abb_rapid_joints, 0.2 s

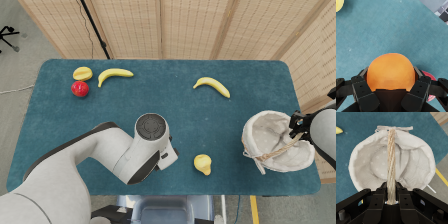R joints 7 -21 -20 -136 -8 116 -17, 425 -364 321, 0 0 -100, -60 -80 0, 7. L joints -25 -7 -3 -156 1 148 63, 351 69 127, 0 2 -100, -68 73 2, 70. Camera 238 12 851, 36 4 -93, 14 -99 1
T_ROB_R: MoveAbsJ [7.1,-21.2,-20.3,-135.8,-7.8,115.7,-16.9], vmax, fine, tool0;
T_ROB_R: g_MoveTo 6.9;
T_ROB_L: MoveAbsJ [-24.7,-7.4,-3.1,-156.4,1.2,148.1,63.0], vmax, fine, tool0;
T_ROB_L: g_MoveTo 69.5;

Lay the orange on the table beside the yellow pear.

T_ROB_R: g_MoveTo 0.0;
T_ROB_L: MoveAbsJ [-28.7,0.4,-8.1,-155.3,0.2,155.7,54.2], vmax, fine, tool0;
T_ROB_L: g_MoveTo 30.0;
